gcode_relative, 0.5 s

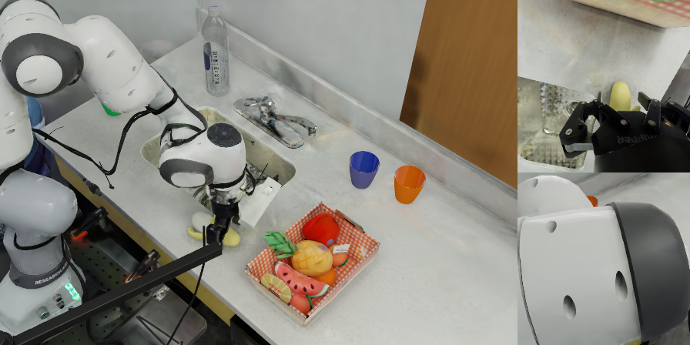R 355 -218 28, -1 -1 -100, -97 -23 1, 80. Camera -265 -872 1288, 49 44 -75, 67 -74 0

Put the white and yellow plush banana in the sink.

G91 G1 X0.0 Y-0.5 Z0.2 A0.0 B0.0 C0.0 S80.2
